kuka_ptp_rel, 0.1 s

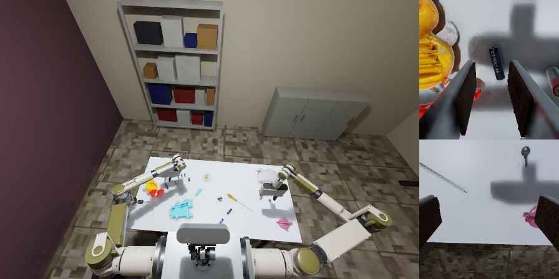R joints -2 24 -108 90 89 43, 382 -412 190, -3 1 -100, -2 -100 -1, 84. L joints 15 75 -67 -70 99 -69, 551 300 81, -7 34 -94, 27 -90 -35, 28. Camera -73 -5 1317, 65 -1 -76, 1 -100 2

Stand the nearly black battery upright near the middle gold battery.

L: PTP_REL {A1 -0.78, A2 -0.33, A3 6.86, A4 -7.35, A5 -0.90, A6 4.14}
L: GRIP(26.9)
